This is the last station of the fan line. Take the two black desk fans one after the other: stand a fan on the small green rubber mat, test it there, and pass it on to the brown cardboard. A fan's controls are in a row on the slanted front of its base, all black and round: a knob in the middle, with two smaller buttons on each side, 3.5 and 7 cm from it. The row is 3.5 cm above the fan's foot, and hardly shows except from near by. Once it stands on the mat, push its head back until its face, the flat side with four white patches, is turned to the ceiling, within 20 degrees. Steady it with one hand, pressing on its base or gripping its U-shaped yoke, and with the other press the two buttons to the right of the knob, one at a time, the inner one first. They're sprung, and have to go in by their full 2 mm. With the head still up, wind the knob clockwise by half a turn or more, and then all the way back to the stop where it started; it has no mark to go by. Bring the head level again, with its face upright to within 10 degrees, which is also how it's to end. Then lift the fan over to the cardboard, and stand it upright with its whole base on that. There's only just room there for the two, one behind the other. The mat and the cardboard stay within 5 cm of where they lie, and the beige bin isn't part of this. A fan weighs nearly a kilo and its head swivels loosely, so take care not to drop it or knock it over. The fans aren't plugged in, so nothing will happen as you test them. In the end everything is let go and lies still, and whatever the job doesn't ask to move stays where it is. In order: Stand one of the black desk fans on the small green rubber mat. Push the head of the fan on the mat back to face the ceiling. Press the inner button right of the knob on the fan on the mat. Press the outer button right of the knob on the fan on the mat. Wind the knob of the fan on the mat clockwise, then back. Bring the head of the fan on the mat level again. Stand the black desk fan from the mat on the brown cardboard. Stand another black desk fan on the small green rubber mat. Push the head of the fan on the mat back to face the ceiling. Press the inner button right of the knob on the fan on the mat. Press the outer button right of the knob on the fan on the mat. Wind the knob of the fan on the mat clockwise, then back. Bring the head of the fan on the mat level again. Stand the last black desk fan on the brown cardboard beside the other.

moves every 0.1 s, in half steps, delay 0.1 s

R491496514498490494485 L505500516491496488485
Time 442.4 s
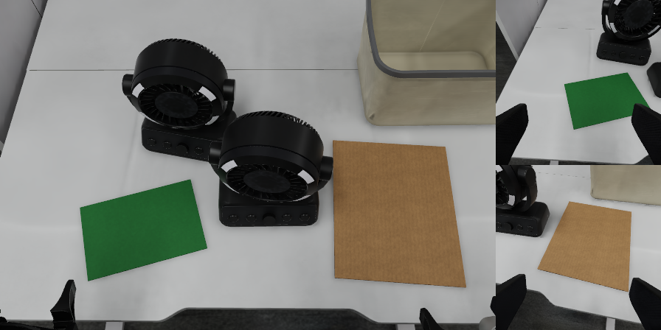C563 R575663277486561578599503516100 L425655283496551586600501505100

R481490529495480488485 L509500532481492477485
R474486543495472484492 L514498545475488467492
R470482549497468484500 L520494553474484461500
R470480551497468484500 L525494557476484459500
R468480553497468484500 L529496559476482459500
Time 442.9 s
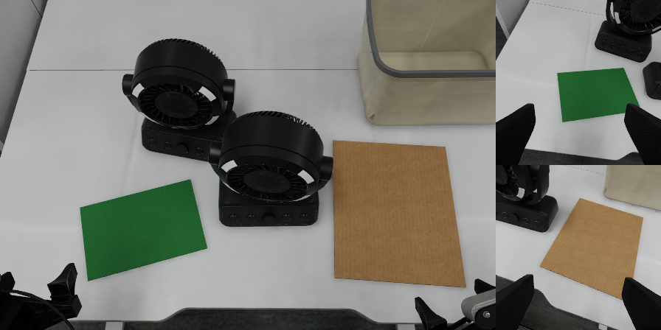C563 R571663283480566572596497529086 L427656289499564576598487512086

R468480553499470482500 L531496561474480461500
R468482555499470482500 L533498561474480463500
R468484555499468484500 L537498562474478463500
R466486556499468484500 L535500563474476465500
R467488558499468484500 L541502564474476465500
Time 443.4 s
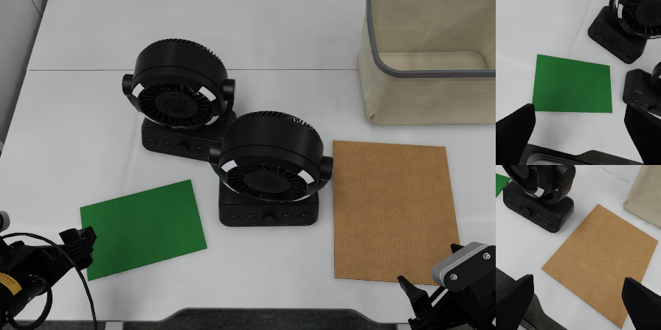C563 R566661291474571565587488548086 L433657298508576564591467527086

R467490560499468484500 L549504566474478465500
R467492560499468484500 L553504566474476463500
R465492560499468484500 L557506566474476465500
R465496562501468484500 L561506565472476465500
R465498562501468484500 L565508565472474465500
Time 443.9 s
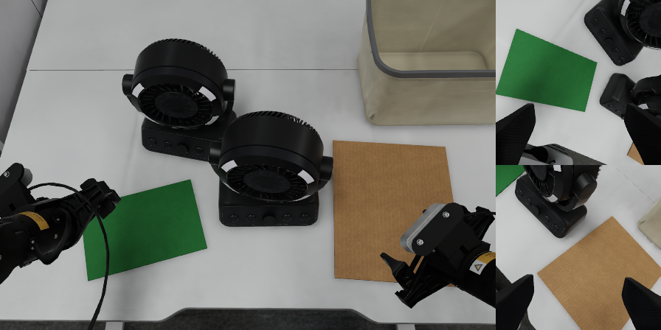C563 R559660303468577556571480568086 L442658312518585549575455549086

R463500562501468484500 L569510565472474465500
R463500564501468486500 L571512565473472467500
R463504564501468486500 L571512565473472467500
R463504564501468486500 L571512565473472467500
R474504545502478490500 L552510546481480477500
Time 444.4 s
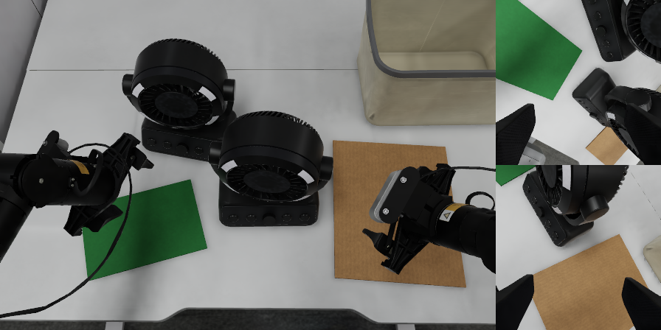C563 R552661315466582547551474582086 L455661325529589535554454571086

R474504545502478492500 L554510544481480479500
R470506549502476490500 L560512549479478477500
R476504541502480492500 L550510540481482481500
R476506539502480492500 L550512540481482479500
R478506539502480492500 L548510536481484481500
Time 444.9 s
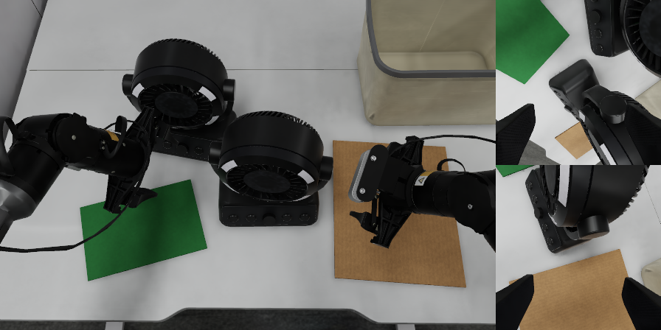C563 R547663323465584541537472588086 L464663333537588529538457582086

R476508539502480492500 L550510538481484481500
R483506527500486496500 L537508522485488487500
R485506521500488496500 L533508517487490489500
R487504521500488496500 L529508515487492489500
R487506519500488496500 L529506517487492489500
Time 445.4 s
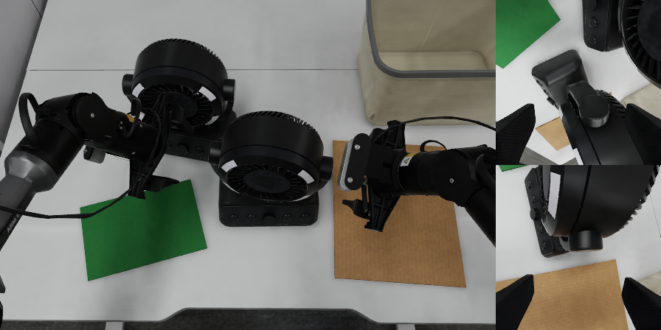C563 R544665329465585538526469592086 L472664340543587525525462589086

R489506517500490496500 L527506513488492491500
R491506512498490498500 L524506509490494490500
R490504510498492498500 L522506507490494492500
R490504510498492498500 L520506507490496492500
R490506508498492498500 L520506509490496492500
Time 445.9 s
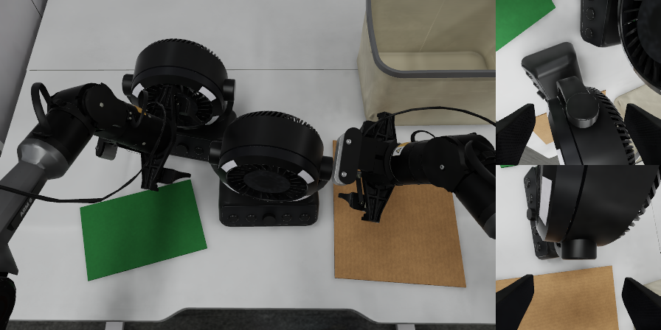C563 R542665333464586537519468593086 L475665343546585523519465592086

R492504508498494498500 L518506505492496492500
R494504504 L514506499494498494500
R496502500 L510504498494498496500
L508504498
L508504498
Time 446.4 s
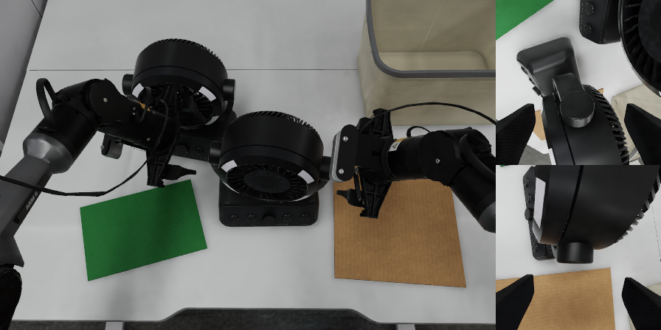C563 R541666334464586536517468593086 L477665345548585522516466593086

L508504498
L506504498
L504502498
hold
hold
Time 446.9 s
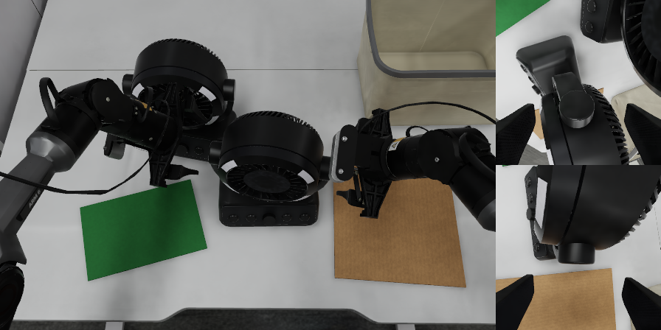C563 R541666334464587535516469594086 L478665345549584522515468593086

hold
hold
R492512504500500500479 L510512502500500500479
R484522509500500500479 L516522501500500500479
R481528513500500500489 L520528503498500500488
R483526513 L518528505
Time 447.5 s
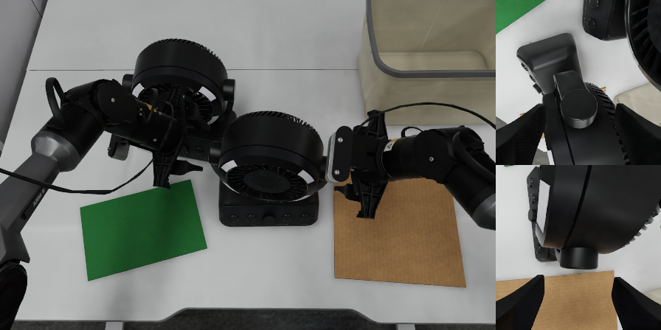C563 R539668334464587534515470594065 L480667344549585520516469594066

R486522511 L514528505
R490520508 L510524506
R492520508 L508522504
R492522506 L508520504
R492522506 L510520504
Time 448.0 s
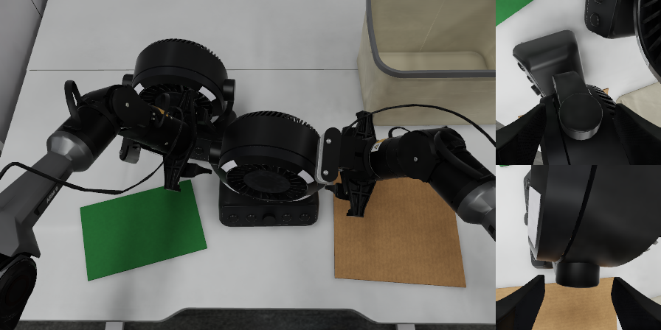C563 R537671336464587534514469594065 L483670345549585519516469594065

R494518506 L506518504
R498512504 L502514502
R500508502 L498510502
R502506500 L498508502
R502506500 L498506502
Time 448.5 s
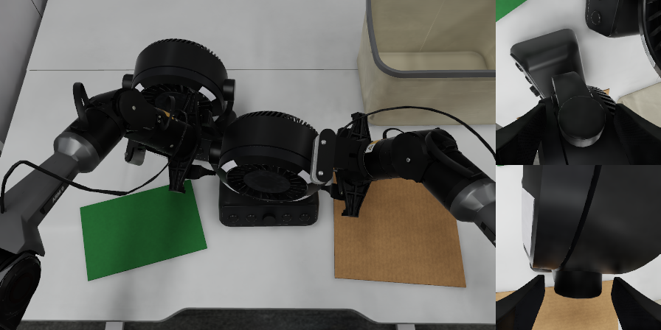C563 R535673337464587534514469594065 L485672345550585519516469594065

R502506502 L498506502
R502504502 L498506502
L498504500
hold
hold
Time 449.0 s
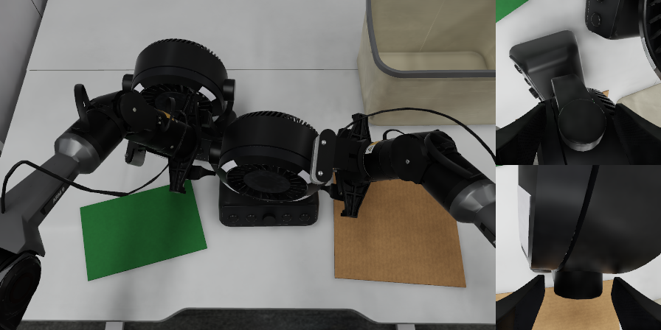C563 R535674337464587534515469594065 L485673345549585520515469594065

hold
hold
R500500500500500500460 L500498500500502500460
R500500500500500500460 L500498500500502500460
R500500500500500500470 L500498500500500500470
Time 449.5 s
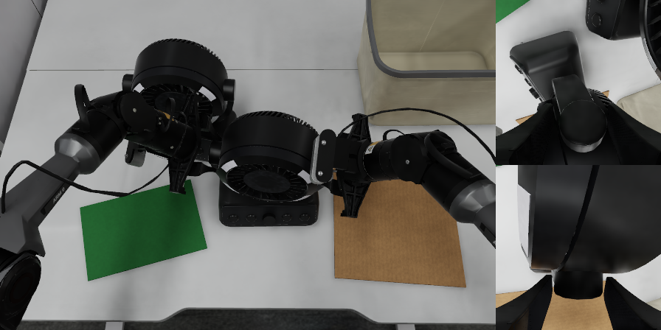C563 R535674337464587534516469594050 L484673345549585520515469594051

R500500500500498500483 L500498502500500500483
R500500500500498500483 L500498502500500500483
R500500500500498500483 L500498502500500500483
R500500508500490500490 L500498492500490500490
R501500518500480498490 L497500484500480500490
R501498526500470498490 L497500476498472500490
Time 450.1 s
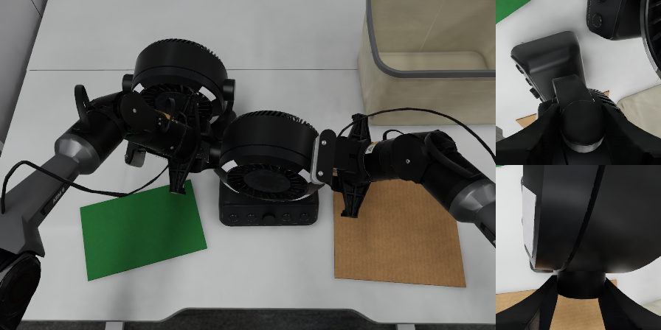C563 R535674337463587534514469594039 L484674344549585520514469594039

R499498528500466498490 L497500472500468500490
R499498520502476500490 L497500480500476500490
R498500510502486500490 L499500488500486500490
R488474501502494500490 L490474492
R480446497 L480448493
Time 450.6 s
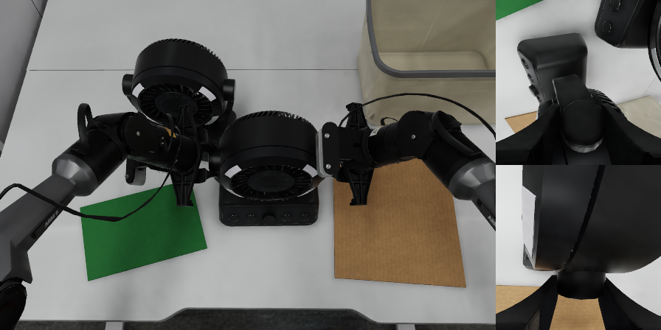C563 R535674341459587528501469595039 L484674341545585527500470595039

R482448499 L482450493
R488456499 L486454499
R494462508508498502490 L494460506510500498490
R497464514510498502490 L498462510512502497490
R497464514510498502490 L498462510512502497490
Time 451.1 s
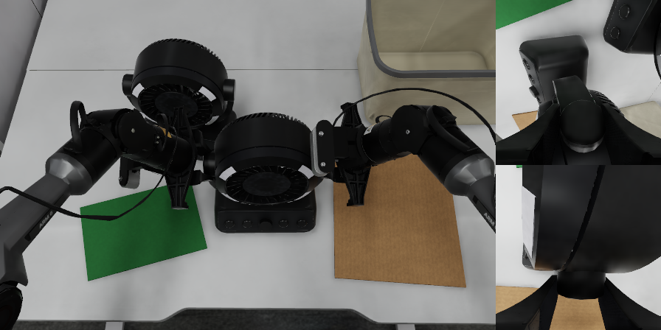C563 R533672339460589523499474597039 L482672338543587523499475597039

R499464514510498504490 L499462512512502497490
R498470510510500504490 L498466510510502498490
R498478504506500502490 L500476506508502498490
R498486502 L502486502506502500490
R498494502 L502492502
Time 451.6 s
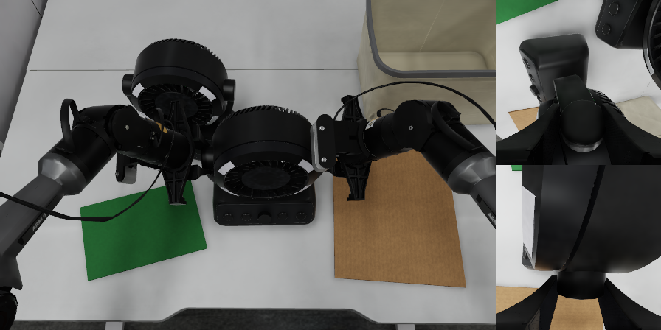C563 R533669340459587526499471596039 L482669339544586526499472596039

L502496502
hold
hold
R476500491500496500490 L477500487502496500490
R451498484500492500490 L453500472500492500490
R431500479500488500490 L430502459500490500490
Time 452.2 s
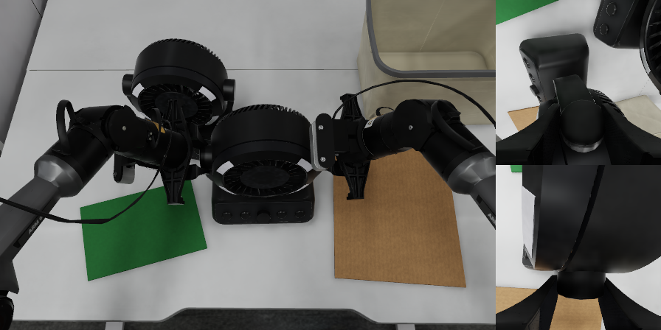C563 R532668340459587527498470595039 L481667339544586527498471596039

R421502478498488500490 L422506455498488500490
R421506480498488500490 L422510453498486500490
R421508482498488498490 L424512453496486500490
R419508482498488498490 L422512453496486498490
R421508482498488498490 L424512455496486498490
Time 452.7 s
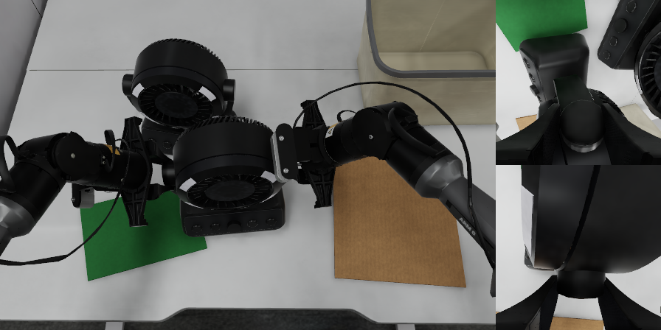C563 R517666336456587523490469595038 L466666331542585532491469595038

R419510484498488498490 L422512457494486498490
R417510486498488498490 L422510457494486498490
R421508488498488498490 L426510461494486498490
R420508492498486498490 L426512463494484498490
R418508494498486496490 L424512465494484496490
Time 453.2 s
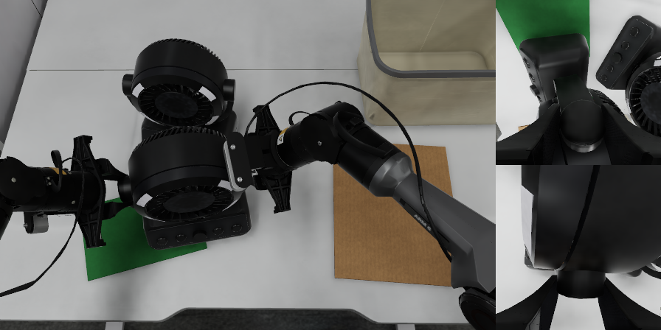C563 R500666333453586520482468593038 L449665323538585536483468593038

R420508496498488496490 L427512469494486496490
R420508500498488496490 L425514473494486496490
R422510505498488496490 L429514479494486494490
R426510507498488496490 L433514481494486494490
R448510504498492496490 L455514486494490494490
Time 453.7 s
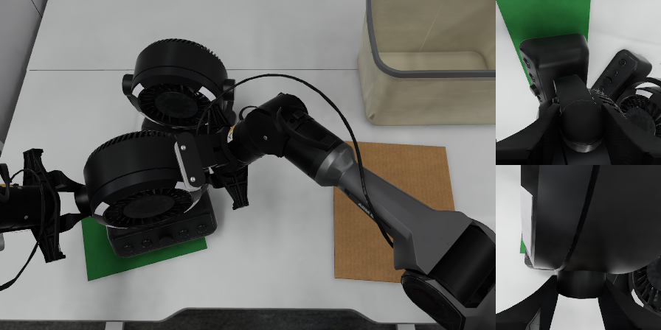C563 R480666333451586515472468591038 L431665318533585540473468591038

R460514502498494496490 L465518488494492494490
R466516502498494496490 L471522489494492492490
R468518501498494496490 L474524491494494492490
R474520503498496496490 L478526491492494492490
R486516499 L490524494492496492490
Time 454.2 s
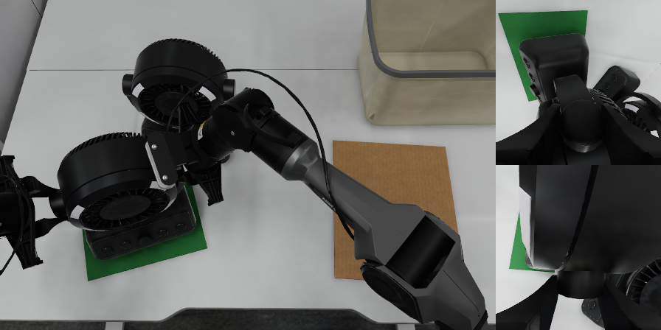C563 R471667334451586513467468589038 L422666317530585543468467589038

R496516498 L500524494492498490490
R502518498 L506524496494498490490
R504520498 L506528496494498490490
R504522498 L508530496494498490490
R504524500 L508530498494500490490
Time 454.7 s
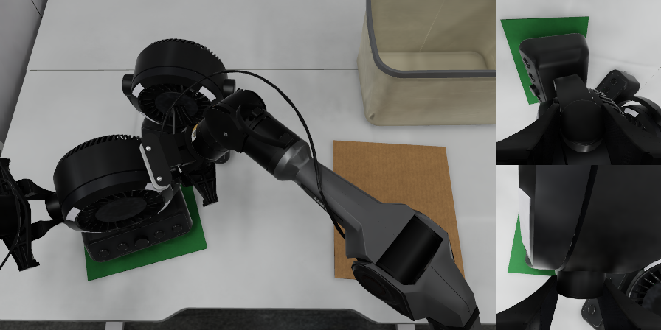C563 R469668334451586512466469589038 L421667316530585542468467589038

R502524502 L506528500494500492490
R502522502 L504526500496498492490
R502520502 L506526500496498492490
R502520502 L506526498494498492490
R504520502 L506524498494498492490
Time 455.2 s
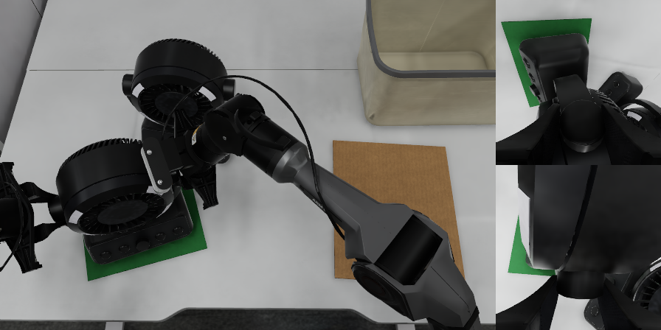C563 R469671334452587511466469589038 L421670316530586542468468589038

R502516502 L506522498496498492490
R504514502 L508520498496498492490
R504512502 L508518498494498492490
R504510502 L508516500494498492490
R504510502 L506516500496498492490
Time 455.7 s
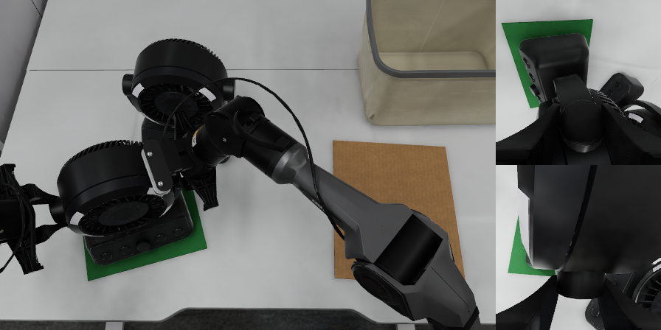C563 R469672334452587511466470589038 L421671316530586542468468589038

R504510502 L506516500496498492490
R504508502 L506512500496498492490
R502504502 L506510498496498492490
R502504500 L506508496496498492490
R502504500 L506508496494498494490
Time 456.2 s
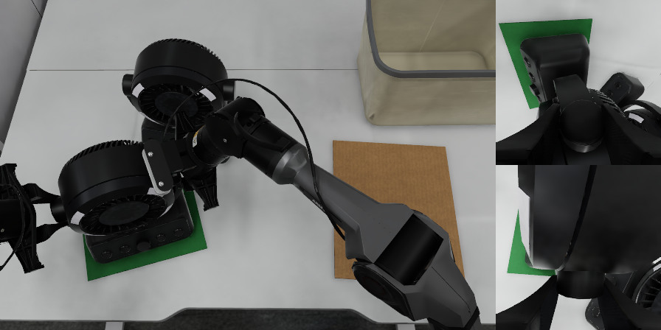C563 R469672334452587512467469589038 L421672317531585542468467589038

R502504500 L506506494494498494490
R502504500 L504506496496496496490
R502504500 L502506496496496496490
R502504500 L504506496496496496490
R502504500 L504506496496496496490
R502504500 L502504496496496496490
R502504498 L502504496
R502504498 L502504496
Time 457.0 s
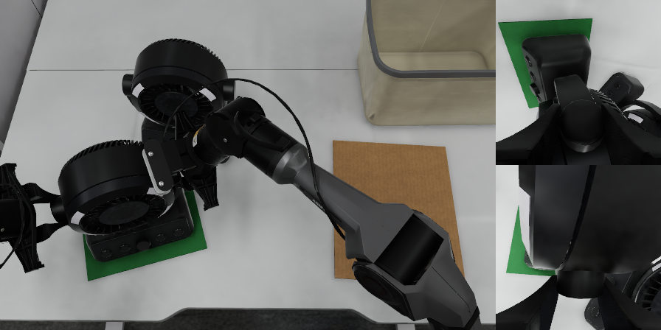C563 R469672334452587512466469589038 L421672317531585542468468589038

R502504498 L502504496
R502504498 L502502496
R502504498 L502502498
R502504498 L504502498
R502504498 L502502498
R502504498
R502504498
R502504498
R502504498
R502504498
R502504498
R502504498498500500533 L502502498500500500538
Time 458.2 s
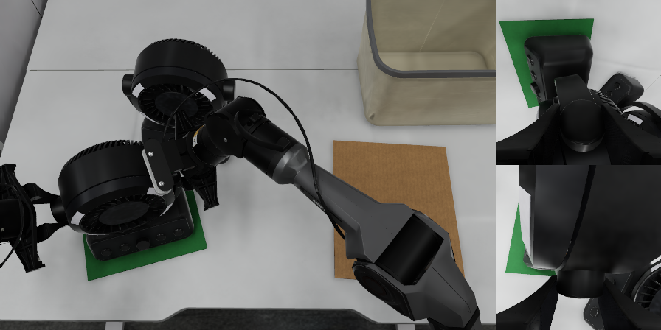C563 R469672335451587512466469589038 L421672317532585542466469589038

R502504498498500500533 L502502498500500500538
R500502500498500500524 L500500500502504502529
R494498498500500500505 L494494502506510508509
R492496500 L492492506506508510500
R492494500 L492492506506506508500
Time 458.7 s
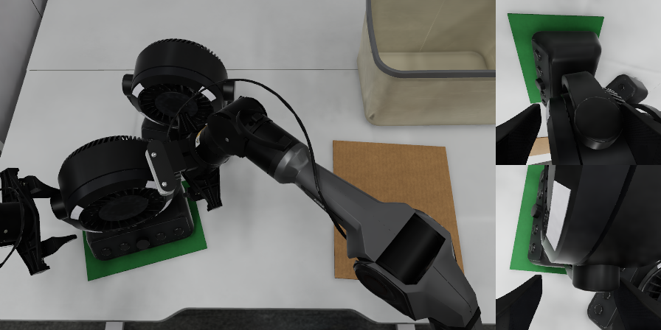C563 R471673334453588511466471589070 L422673316534585540463473589075

R492496502 L492492506504504506500
R518492505498502510500 L486466495511506514500
R542488510497504518500 L481442481513510519500
R544488510497504518500 L485440475513510517500
R547490522503512524500 L509436480515514519500
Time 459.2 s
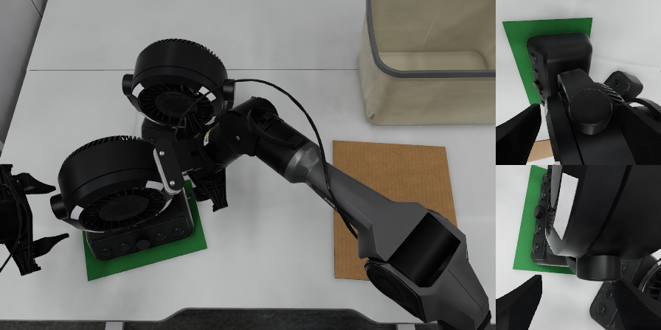C563 R474672334449585509468471590070 L421668315530585543469466589075

R543498524505518530500 L530432489519518521500
R531500519505514524500 L528448495515514515500
R529506521509520522500 L540452498515514517500
R529508519511524522500 L554454498515516519500
R525508513509522518500 L546462498513512517500
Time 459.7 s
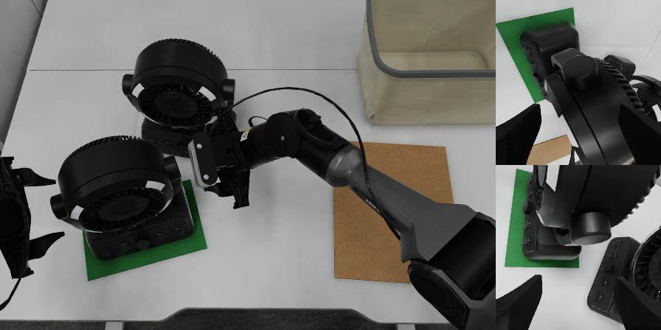C563 R481672337438577517482465592070 L426658313526584548486454588075

R516510509511524518500 L548464506517510519500
R508512502511526518500 L557466511519512521500
R506510498511524514500 L551470512519508517500
R495518482511526514500 L555468518525508515500
R489522468513532513500 L561468521529512515500
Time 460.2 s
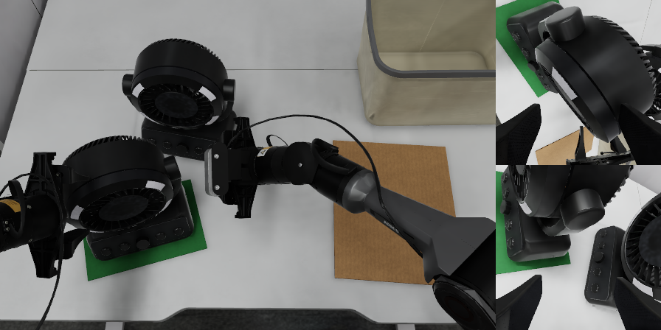C563 R484676338434568532501458591070 L439653313522583552503447585075

R491518474510526510500 L547472520525510511500
R490522462512526507500 L539478524525510511500
R490522448514530507500 L539484528527512513500
R492520454512528507500 L535488524525512511500
R494520446512526505500 L510484544516506507500
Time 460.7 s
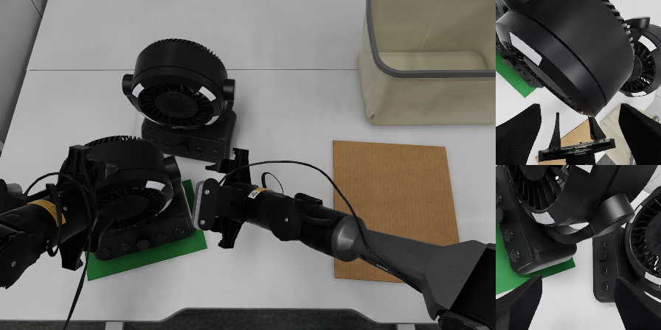C563 R481681329438561549518451585070 L449649316520576562517435574075

R497516442514526505500 L487478563508502504500
R501518438514526505500 L475470575
R503524430518528503500 L478470581
R505530428520532503500 L476476585
R508530446516528501500 L479486569
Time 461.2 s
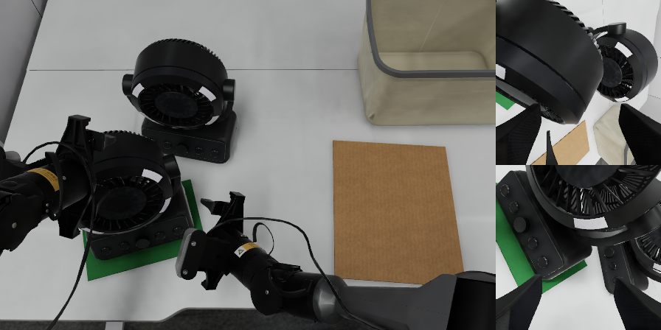C563 R478683317443554562531445577070 L447645326519574564520433572075

R494542460510526504500 L479500569
R481548473508526506500 L479510565
R473548477506524506500 L479512563
R469540487504518508500 L482518553
R474532499500514508500 L488520543
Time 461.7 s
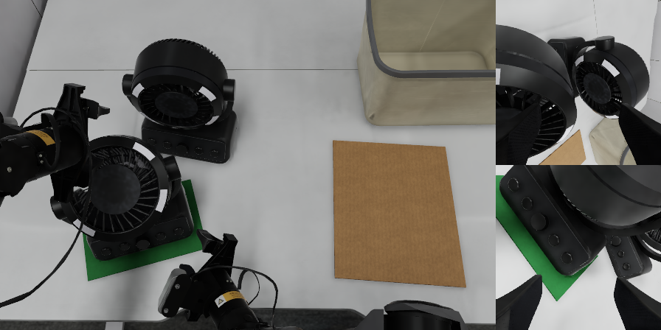C563 R475692307454548575544440566070 L443646339519574564521433571075

R478526507498510506500 L490518535
R482520507498508504500 L493518528
R486516505500506504500 L493516522
R490516504 L495514520
R490514504500504504500 L493514518
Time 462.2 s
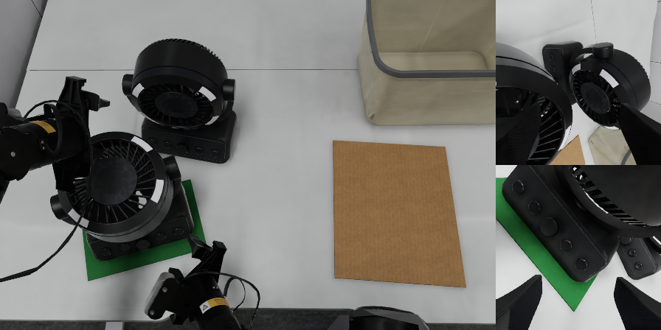C563 R470697306457548576550442565070 L441649345520574564521433571075

R490514506 L493514518
R488512505500504502500 L493514516
R492510504 L495512514
R496506502 L494510510
R500504502 L496508508
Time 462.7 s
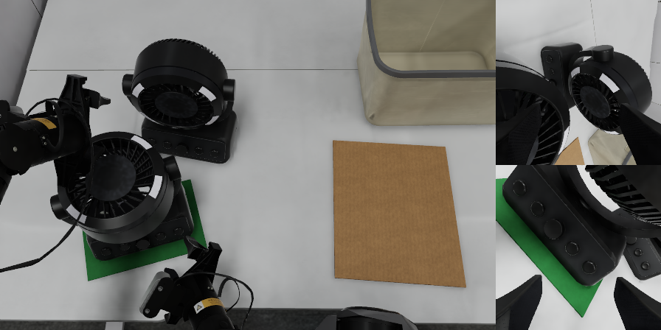C563 R467700306457548577552444564070 L440651347520574564521433571075

L496506506
L496506506
L496506506
L496506504
L498506502
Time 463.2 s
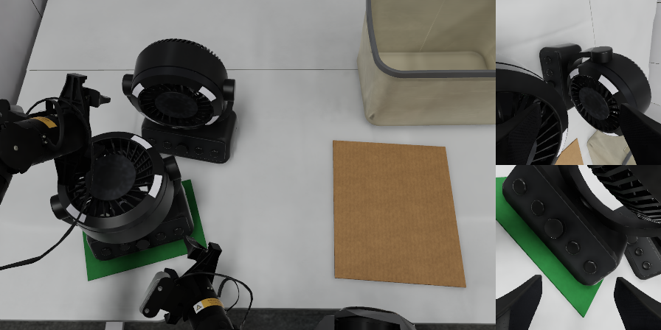C563 R467701306457548577552444564070 L440651348520574565521432571075

L498504500
L500504498
hold
hold
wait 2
R494502502500502502460 L481494477494496498500
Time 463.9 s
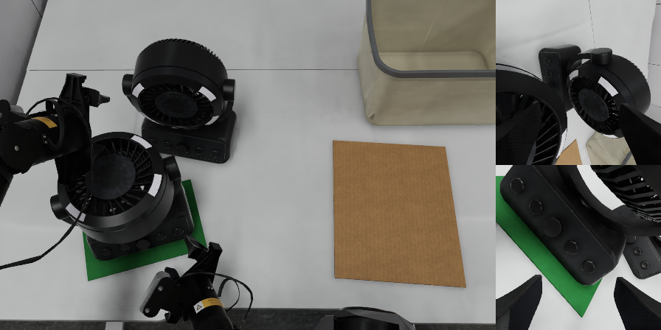C563 R467701307458548577553443563070 L440651348520573565520432570075

R490502504500504502460 L460486456490492496500
R488502507500506502460 L456482446488492495500
R488504507500508500465 L453480436488492491500
R488504509500508500477 L451478434489490486500
R490506506502506500495 L455480438491490484500
